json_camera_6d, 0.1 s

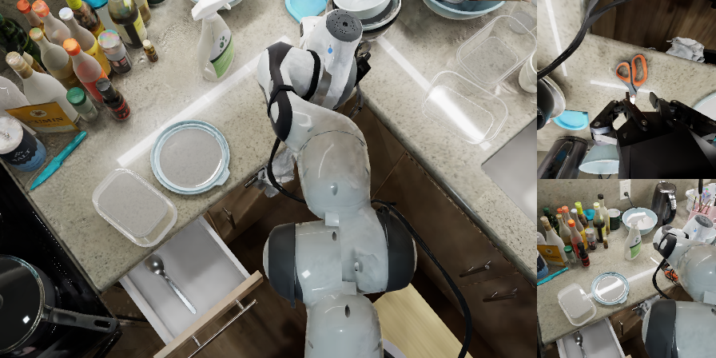R 70 -229 1322, -19 15 97, -62 75 -24, 50. Camera 1258, 0 -28 -96
{"arm": {"position": [0.070, -0.229, 1.322], "rotation": [0.763, 0.645, 0.053, -0.617, 0.750, -0.239], "gripper": 0.050}}

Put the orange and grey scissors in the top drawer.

{"arm": {"position": [0.064, -0.239, 1.343], "rotation": [0.746, 0.664, 0.054, -0.640, 0.737, -0.217], "gripper": 0.050}}
